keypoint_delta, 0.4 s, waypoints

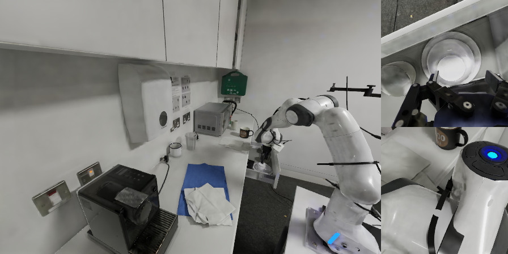R 623 712 1023, 0 100 0, -71 0 -70, 87. Camera 606, 0 36 93, 100 0 0

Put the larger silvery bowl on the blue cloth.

R507542518497500496504500502
